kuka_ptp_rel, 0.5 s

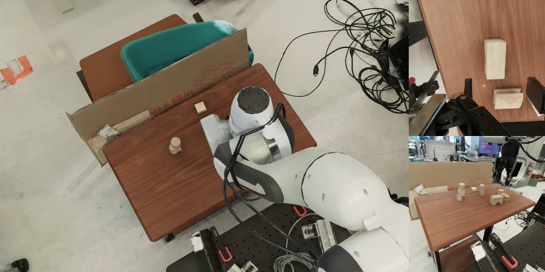R joints -10 10 7 -134 -3 145 97, 513 -26 126, 0 0 -100, 99 -14 -1, 62. Camera 246 237 1331, 27 -15 -95, -47 -88 0

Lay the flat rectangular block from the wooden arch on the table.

PTP_REL {A1 0.94, A2 7.64, A3 -0.71, A4 1.70, A5 -1.86, A6 5.84, A7 1.86}
GRIP(62.2)
